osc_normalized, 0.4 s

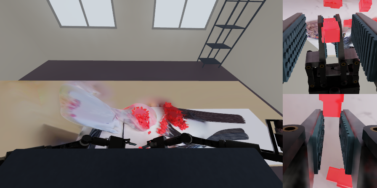R 299 -35 66, 0 72 -70, 100 -5 -5, 13. L 301 39 90, -1 -84 -55, 100 -4 4, 38. Base. Camera 105 -2 893, 70 -2 -72, -1 -100 2

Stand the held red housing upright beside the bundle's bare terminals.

[-0.009, -0.017, 0.016, 0.040, -0.080, 0.078, 0.76, 0.004, -0.011, 0.002, -0.008, 0.003, 0.001, 0.12, 0.000, 0.000, 0.000]
